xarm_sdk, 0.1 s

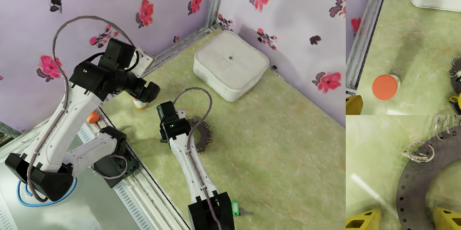R 212 216 15, 20 18 -96, 72 -70 2, 49. L 197 374 220, 55 15 -82, 26 -97 0, 89. Camera 30 2 837, 25 32 -91, 78 -62 0
right.set_servo_cartesian([211.6, 215.7, 14.6, 178.9, -15.7, 46.1])
right.set_gripper_position(450)
left.set_servo_cartesian([197.4, 373.6, 219.8, 179.9, -34.9, 15.2])
left.set_gripper_position(810)

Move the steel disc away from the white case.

right.set_servo_cartesian([218.7, 221.4, 9.4, 179.8, -16.7, 46.7])
right.set_gripper_position(455)
left.set_gripper_position(806)
